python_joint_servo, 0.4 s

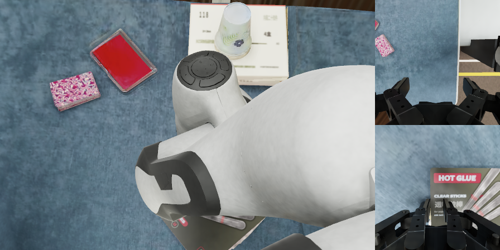R joints 12 22 8 -137 -11 155 29, 452 -80 22, -4 -4 -100, -70 -71 6, 22. L joints -1 -41 0 -153 0 113 46, 336 243 320, 3 0 -100, -100 3 -3, 85. Camera 163 -74 845, 41 4 -91, 10 -100 0
right.servo_j([0.204, 0.381, 0.143, -2.390, -0.188, 2.704, 0.504])
right.gripper.move(0.022)
left.servo_j([-0.018, -0.718, 0.003, -2.670, 0.000, 1.979, 0.795])
left.gripper.move(0.085)

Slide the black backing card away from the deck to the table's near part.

right.servo_j([0.214, 0.308, 0.148, -2.506, -0.184, 2.734, 0.538])
